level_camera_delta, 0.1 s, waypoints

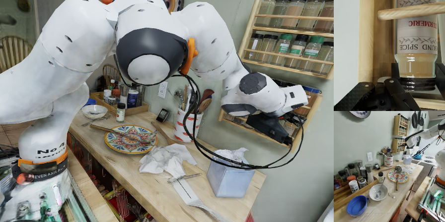R 534 201 616, 82 40 41, -44 1 90, 41. Camera 503, 7 37 93, 98 -18 0

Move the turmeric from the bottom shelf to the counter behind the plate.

R495498494503500503484
